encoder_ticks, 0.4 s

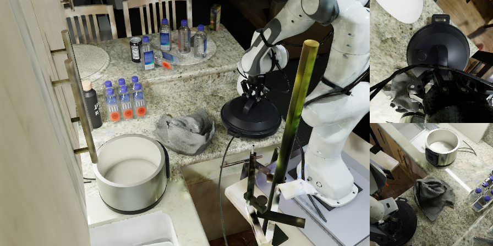R joints -10 6 4 -151 4 157 -121, 423 -44 123, -1 2 -100, -92 -38 0, 29. Camera -493 853 1100, 64 -38 -66, -51 -86 -1
1937,2111,2092,330,2094,3831,666,29

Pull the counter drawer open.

1941,2108,2087,317,2066,3848,681,50
